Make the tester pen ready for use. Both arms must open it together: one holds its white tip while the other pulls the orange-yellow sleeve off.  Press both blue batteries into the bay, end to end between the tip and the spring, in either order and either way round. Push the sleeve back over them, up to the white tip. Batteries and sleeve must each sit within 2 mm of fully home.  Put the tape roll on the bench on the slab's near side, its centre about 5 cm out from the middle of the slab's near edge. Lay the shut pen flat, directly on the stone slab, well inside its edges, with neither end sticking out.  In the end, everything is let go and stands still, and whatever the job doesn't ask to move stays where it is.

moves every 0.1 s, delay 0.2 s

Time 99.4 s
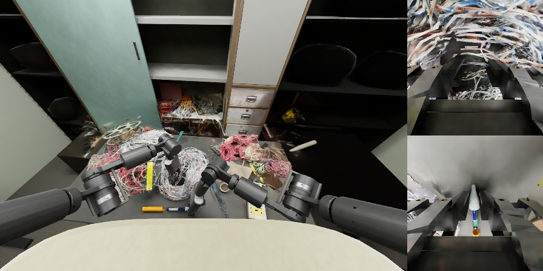C543 R479698317473596501499501400017e567614288 L456700367503600505531495595037e413601306 E500543

hold
hold
L499497501500508500495
L498493501501516501495
L497492500501517501495
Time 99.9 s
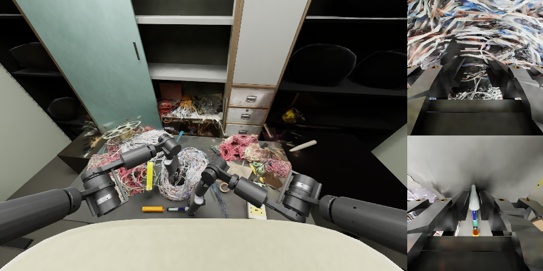C544 R482698316473596501498501400017e570613286 L458700366503600505536495593037e416600306 E500543

L497492500500518501494
L496493500500518501495
L497494501500517501494
L497497501500517501494
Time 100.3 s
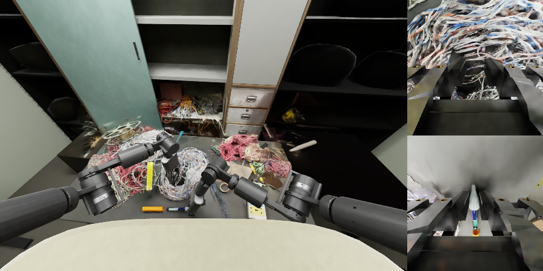C544 R482698316473596501498501400017e570613286 L457696367503600506560494579026e413600307 E500543

L499498501501518500495e498505497
L499499500501518500494e499507496
L498501500500518501494
L499500501500518501495
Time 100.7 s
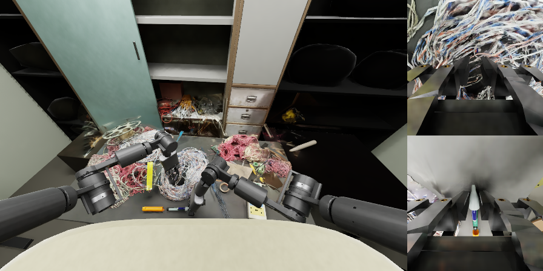C544 R482698316473596501498501400017e570613286 L456695367503600506580494560020e412600307 E500543

L499500501501517501494
L499500501501518500495
L498500501500518500495
L498500501500518501495
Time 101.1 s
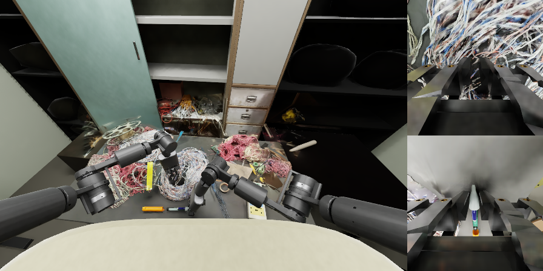C544 R482698316473596501498501400017e570613286 L455696368504600506593495535010e411600307 E500543

L499500501501518501495e502504498
L499500501501518501500e501505497
L499501500500517501500
L500500500500517500500
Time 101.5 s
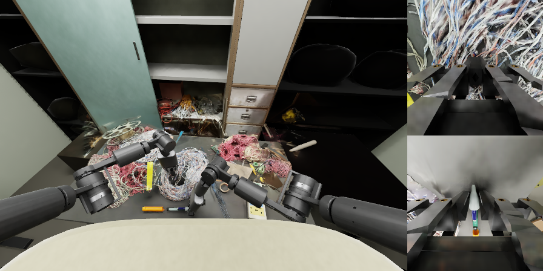C544 R482698316473596501498501400017e570613286 L454696368503600506600496508000e410600307 E500543

L499499501501518500500
L498500501501518501507
L498500501500518501500
L499500501500518501500
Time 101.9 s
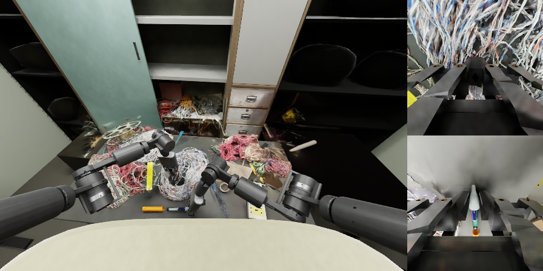C544 R482698316473596501498501400017e570613286 L454696369505600506598497480000e410599307 E500543

L499500501501518500500e502503498
L499500501501518500500e501505497
L498501500500517501500
L499500501500517501500
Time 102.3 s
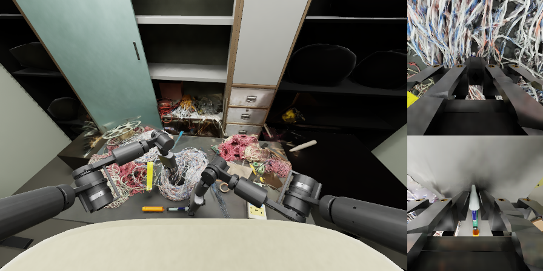C544 R482698316473596501498501400017e570613286 L453696369505600505589498454000e409599308 E500543

L499499501501518501500
L499500501501518501500
L500500500500518500500
L499500500500510500500
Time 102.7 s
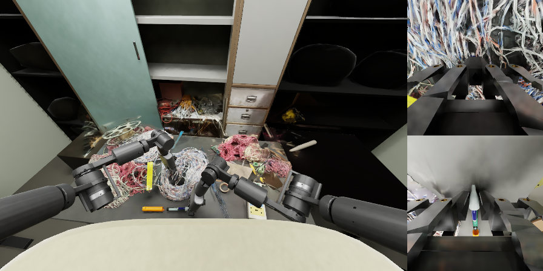C544 R482698316473596501498501400017e570613286 L453696370505600505573500431000e410598308 E500543

hold
hold
hold
hold
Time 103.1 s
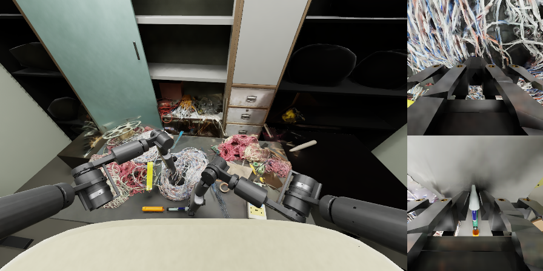C544 R482698316473596501498501400017e570613286 L452696370505600504566500425000e409597308 E500543

L500500501
L499500502
L498500503
L499500504
L499500503
L499501502
L499503501
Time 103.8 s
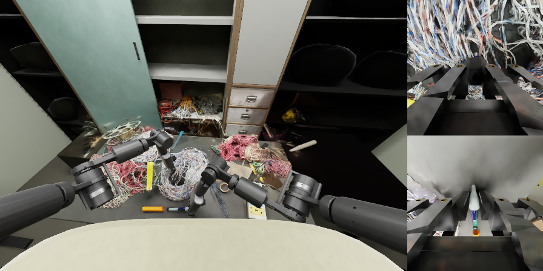C544 R482698316473596501498501400017e570613286 L451696371505600504567500425000e410597309 E500543

L500503501e505503498
Le505503498
hold
hold
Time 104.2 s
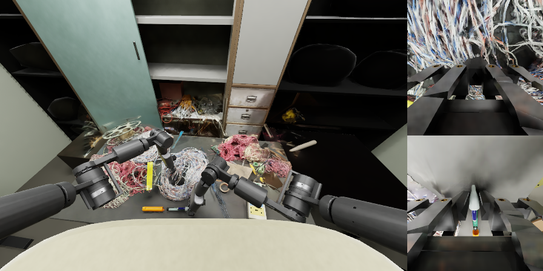C544 R482698316473596501498501400017e570613286 L451697372506600505567500425000e411597309 E500543

hold
L499501499
L499502499
L499503500
L498502500
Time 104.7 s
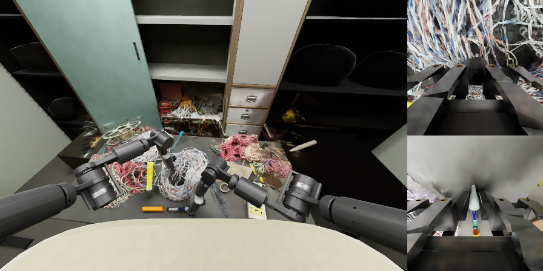C544 R482698316473596501498501400017e570613286 L452697371506600504566499425000e411597308 E500543

L498502499
L498503499
hold
hold
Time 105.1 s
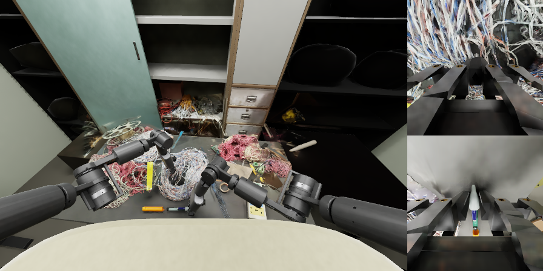C544 R482698316473596501498501400017e570613286 L451697372506600505566500425000e411598308 E500543

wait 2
L500502500
L500503500
L502502497
L504502494
L503502494
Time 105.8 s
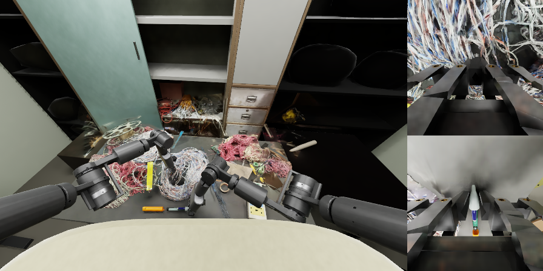C544 R482698316473596501498501400017e570613286 L452697372506600505566500425000e411598308 E500543

L504502493
L500500500500500500500 B500500500
L500500500500500500500
L500502496
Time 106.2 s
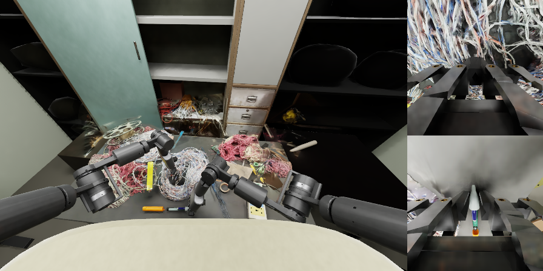C544 R482698316473596501498501400017e570613286 L453697371506600505566500425000e411599307 E500543

L500502497
hold
hold
L500502499
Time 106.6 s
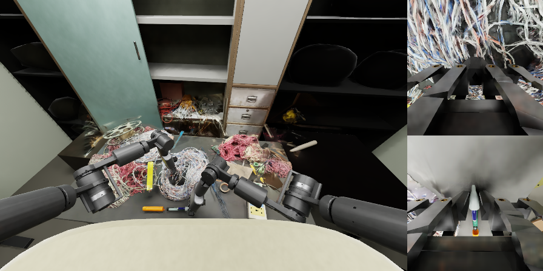C544 R482698316473596501498501400017e570613286 L453697371506600506566500425000e411599307 E500543

L501502498499499500500
L502502497
L503501496
L502501496
L501502496
L502501497
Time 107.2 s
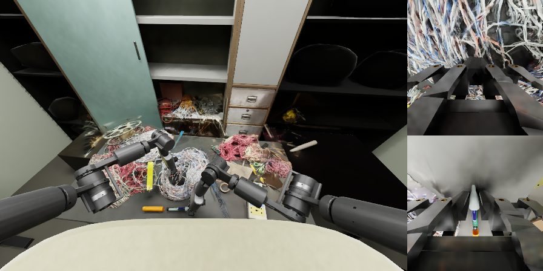C544 R482698316473596501498501400017e570613286 L454697370506600505566500425000e411599307 E500543

L502501497
L501498497
L500494498
L499495499499500500514
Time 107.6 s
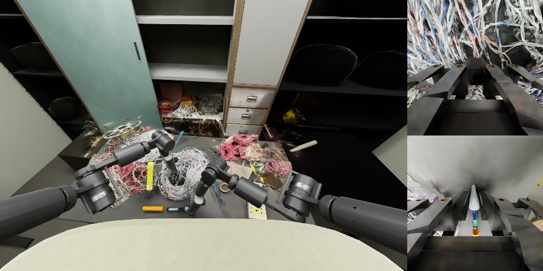C544 R482698316473596501498501400017e570613286 L455697369506600505567500425000e411600307 E500543

L500497500500500500510
L500497500500500500519
L500498500500500500511
L500499500500500500508
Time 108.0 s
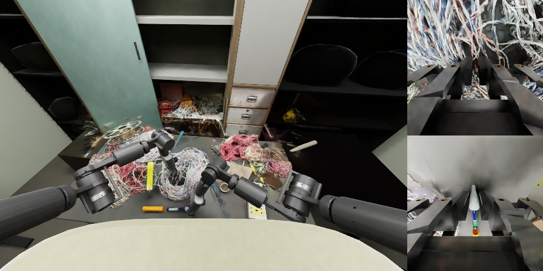C544 R482698316473596501498501400017e570613286 L454696368506600504567499426012e410600307 E500543

hold
hold
hold
L501503499499500502500
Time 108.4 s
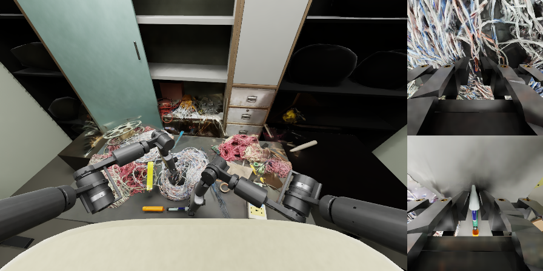C544 R482698316473596501498501400017e570613286 L454696368506600504567499426019e411599307 E500543

L501507498497500503500
L502506499
L502504500
L501504500
L500504500
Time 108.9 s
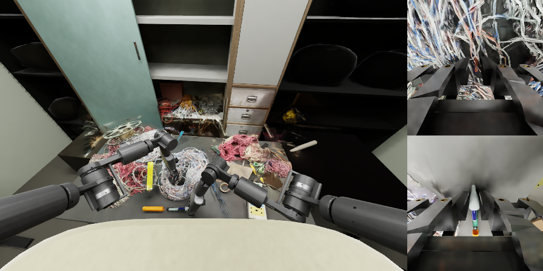C544 R482698316473596501498501400017e570613286 L454698368503600501567499426019e415597308 E500543

L501504500
L501504500
L500502500500500500495
L500501500500501500495
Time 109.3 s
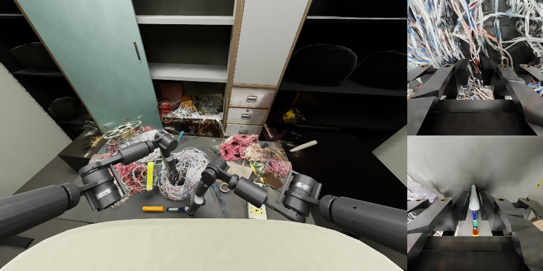C544 R482698316473596501498501400017e570613286 L454700368503600501567499426019e416597308 E500543

L501501500500501500495
L501501500500500500495
L501501500500500500495
L501500500500500500495
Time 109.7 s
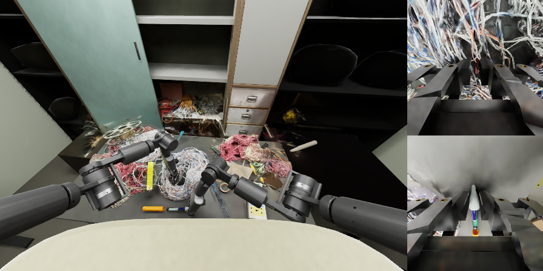C544 R482698316473596501498501400017e570613286 L453700368502600502567500426012e416596308 E500543

L501501499500500499495e497504498
L501501499500500499495e496505498
L500501498500500500495
L500495499500500500507
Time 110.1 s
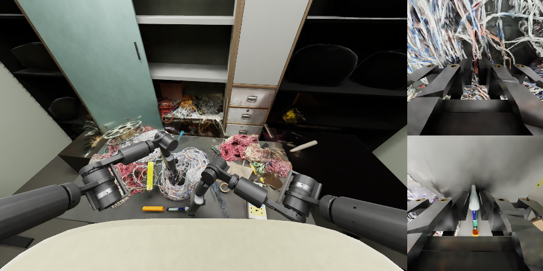C544 R482698316473596501498501400017e570613286 L453700369502600502567500425009e416597308 E500543

L500489499
L500486500
L499486500
L499486500
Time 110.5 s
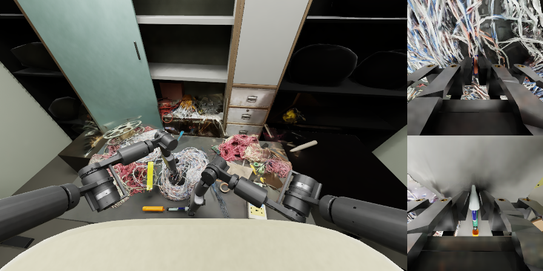C544 R482698316473596501498501400017e570613286 L454696367503600502566499425009e415597308 E500543

L499486500
L499486500
L499486500
L500486500
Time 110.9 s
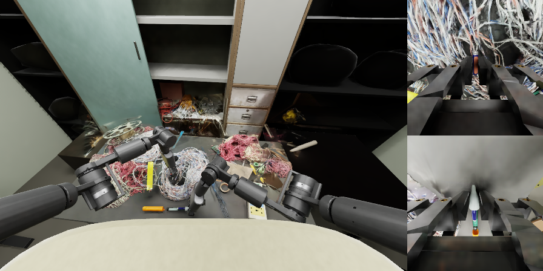C544 R482698316473596501498501400017e570613286 L454691367503600502566499425009e412597308 E500543

L500486500
L499490500
L499490500
L500488501
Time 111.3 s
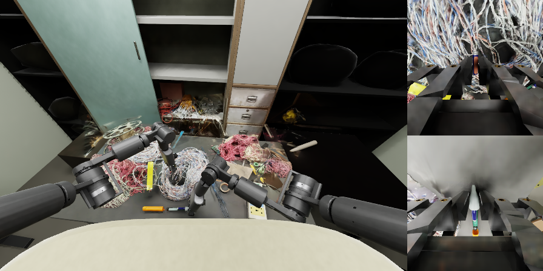C544 R482698316473596501498501400017e570613286 L454685367503600502566499425009e411596309 E500543

L500486501
L500486500
L500492500
L499498500
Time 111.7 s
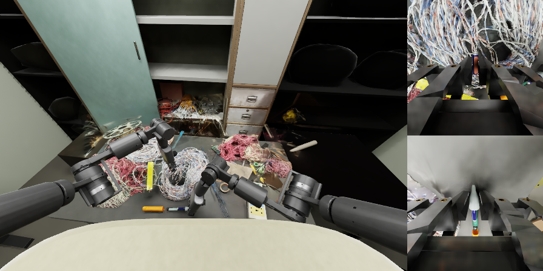C544 R482698316473596501498501400017e570613286 L454680367503600502566499425009e410595310 E500543

hold
hold
hold
hold
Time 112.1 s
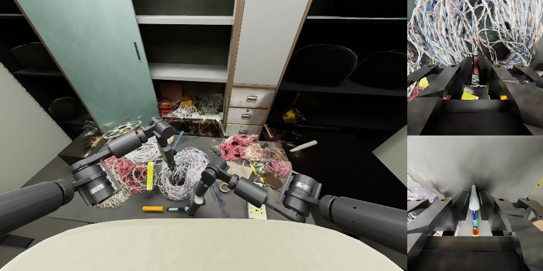C544 R482698316473596501498501400017e570613286 L454679368503600502566499425009e409595310 E500543

L501500500e501500500
L502501498500498500500e501502499
L503502496500496500500e500504498
L505503493499494499500e501506497
L507504491499492499500e501508496
L508505489499490499500e501510494
L509505487499489499500e501512493
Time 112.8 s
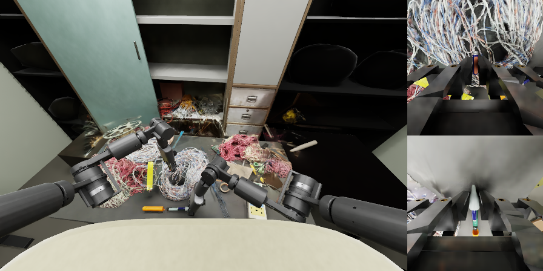C544 R482698316473596501498501400017e570613286 L455680365504600501574498432009e409597308 E500543

L509505485499487499500e502514492
L510506484498486498500e502515491
L510506483498484498500e502515490
L510505482498482498500e502516489
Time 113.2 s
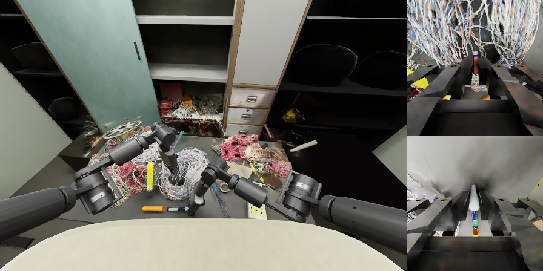C544 R482698316473596501498501400017e570613286 L459682359505600500585495448009e410602305 E500543

L511505481498482498500e502517488
L510505480498481498500e503517487
L509504480498479498500e503518486
L509504479497478498500e503518485
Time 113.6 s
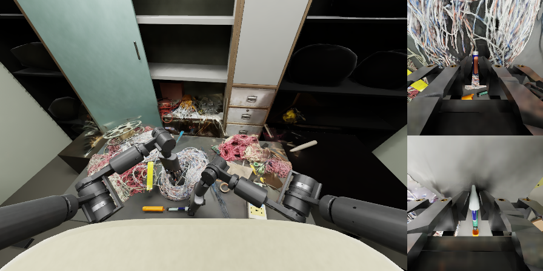C544 R482698316473596501498501400017e570613286 L463684351508600499596492475009e411609300 E500543

L508503479497477498500e504517484
L507502480497476498500e503517483
L506502480497475498500e503517482
L505501480497475497500e502517481
